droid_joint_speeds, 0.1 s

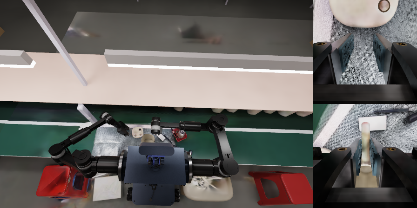R joints -1 95 -84 -95 -92 -44, 309 -7 183, 6 -3 -100, -74 -68 -3, 11. L joints 22 22 -109 95 -62 -141, 341 262 45, 5 -25 -97, -98 -20 0, 29. Camera -90 9 1422, 48 0 -88, 3 -100 2

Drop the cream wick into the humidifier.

[0.16, 0.41, 0.28, 0.27, 0.07, 0.21, 0.91, 0.00, 0.00, 0.00, 0.00, 0.00, 0.00, 0.65]
